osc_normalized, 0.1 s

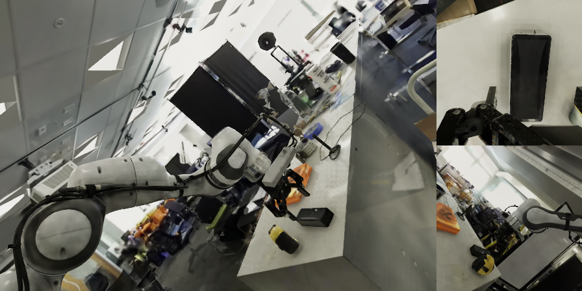R 645 58 65, -2 -1 -100, -99 14 2, 88. Camera 232 -531 442, 55 83 -8, 52 -41 -75

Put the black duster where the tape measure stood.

[0.000, -0.003, -0.035, 0.000, 0.000, 0.000, -1.00]
